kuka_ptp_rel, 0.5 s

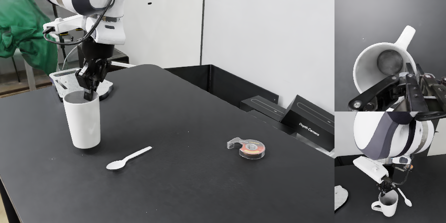R joints 40 41 -5 -96 24 132 78, 506 425 134, -19 17 -97, 84 53 -7, 7. Camera 168 -336 521, 54 70 -47, 79 -61 0

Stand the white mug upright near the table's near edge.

PTP_REL {A1 0.23, A2 1.80, A3 0.45, A4 0.88, A5 0.61, A6 1.28, A7 0.49}
GRIP(0.0)
